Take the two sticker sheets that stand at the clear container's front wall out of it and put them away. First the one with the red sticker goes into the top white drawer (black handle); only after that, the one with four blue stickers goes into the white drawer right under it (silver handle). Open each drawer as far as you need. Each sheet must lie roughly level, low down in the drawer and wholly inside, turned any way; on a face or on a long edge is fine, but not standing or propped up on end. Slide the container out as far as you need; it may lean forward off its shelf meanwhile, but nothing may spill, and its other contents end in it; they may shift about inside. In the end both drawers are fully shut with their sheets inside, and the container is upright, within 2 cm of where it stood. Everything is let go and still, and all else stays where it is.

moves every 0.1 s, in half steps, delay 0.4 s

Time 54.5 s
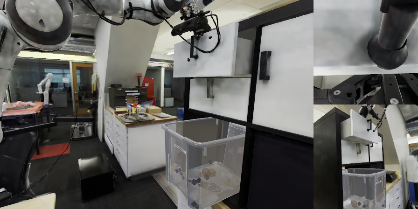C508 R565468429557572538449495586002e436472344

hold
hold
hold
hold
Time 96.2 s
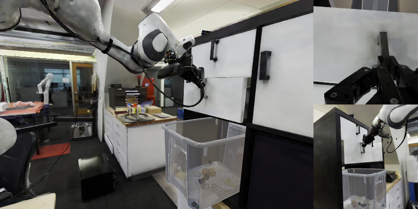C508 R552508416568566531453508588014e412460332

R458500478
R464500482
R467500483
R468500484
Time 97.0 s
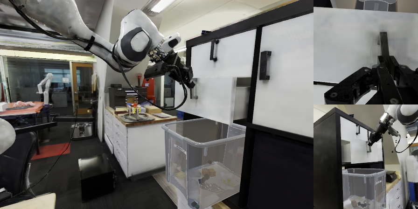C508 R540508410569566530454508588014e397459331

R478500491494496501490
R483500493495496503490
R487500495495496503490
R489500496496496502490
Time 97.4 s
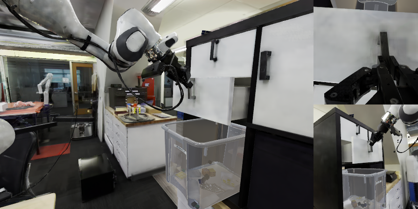C508 R538508408569566530454508588014e394459331

R489500496496496502490
R491500495496496502490
R492500497496496502490
R492500497496496502490
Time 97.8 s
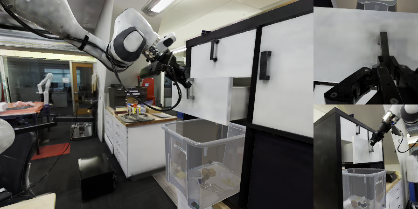C508 R536508408569566530454508588014e392459330

R492500497496496502490
R496500497498498501540
R500500500500500500540
R482492491500500500540
R464484486500498500533
R445458487495492494500
R429438490486484489494
R438422505476476483485
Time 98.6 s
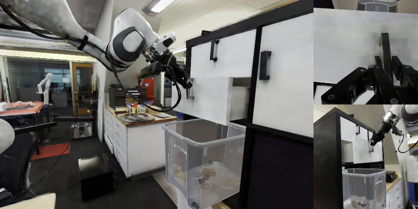C508 R536508406569566529455508589028e391459330

R453418518469470477482
R471420527464466475492
R484424532459466475500
R495422536459466475500
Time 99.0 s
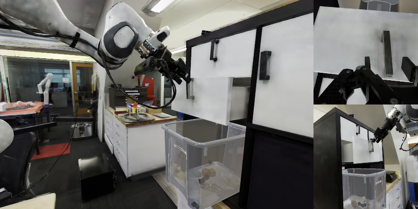C508 R531502403572563529454512588049e385459328

R499416538459464475500
R502412541458464473500
R505412542458464473500
R512414543458466473500
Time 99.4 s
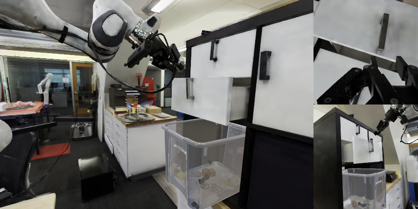C508 R526490405576557531446531578036e378460326

R517416545458466473500
R529420546458466473500
R539422548457464474500
R549426550457464474500
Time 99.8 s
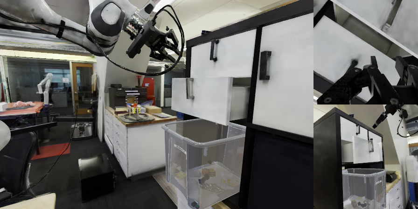C508 R525478408580551533441552562036e378460324

R554428552458464473500
R556428555458464473500
R556428557459464471500
R557426559459464471500
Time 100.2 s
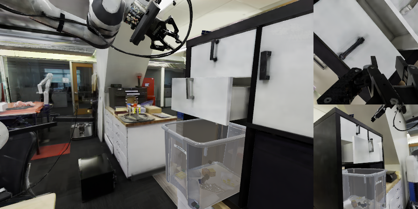C508 R526466411582545537443570542036e380460323

R557426559459464471500
R558426561461464470500
R557426563462464472500
R561438566465466474500
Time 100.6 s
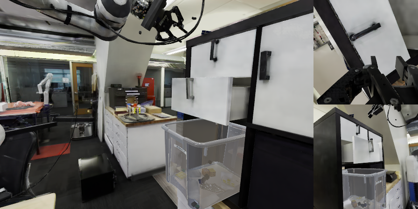C508 R531457414582540541449583520036e388459323

R560452569471472481500
R556466566475476485500
R549478561481482489500
R543488557486486494500
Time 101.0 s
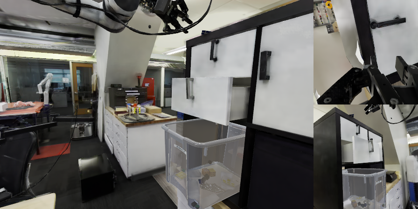C508 R537446417581536546461592497036e396458324

R536496551490490498500
R532500549493490499500
R529502546494492501500
R528502544494492501500
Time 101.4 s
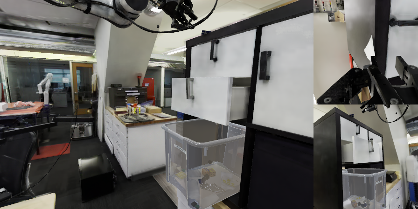C508 R543442422580534550470594485036e403458327

R525502543494492501500
R524502541494492501500
R519500540494494501500
R516500537496494500500
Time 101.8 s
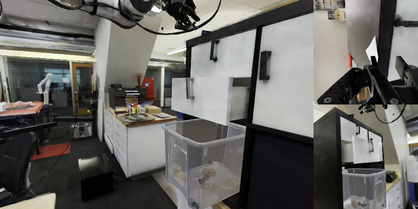C508 R547442424580533551471594483036e407459329

R512498534496494500500
R510498531496494500500
R510498531496494500500
R510498531496494500500
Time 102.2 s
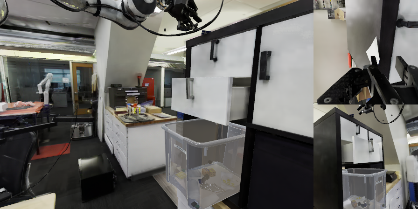C508 R549442425579533551471594483036e409459330

R509498527496494502500
R507492519
R504488509
R501488502
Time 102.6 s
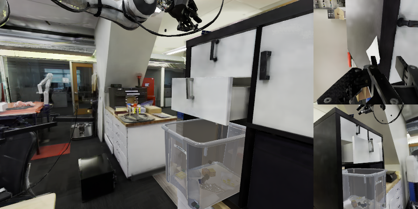C508 R549443427579534551471594482036e410460331

R498494496
R496498497
R496502497
R496504497
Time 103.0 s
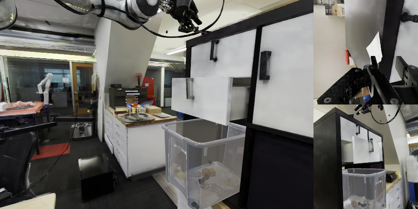C508 R550443430578535553471594480036e412460333

R496504497
R496504497
R496504497
R496504497
R496504497
R496504497
R496504497
R496502497
R496502497
R496500497
R496498497
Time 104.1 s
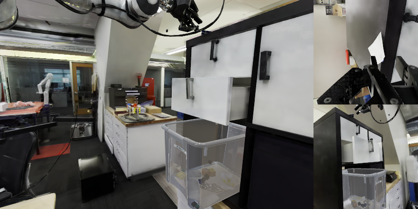C508 R551442430578535553471594480036e413460333

R496498497
hold
hold
hold
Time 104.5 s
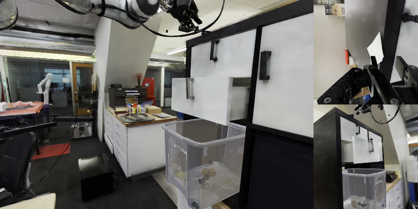C508 R550442430577535553471594480036e412460333

hold
hold
R512504507
R522508514
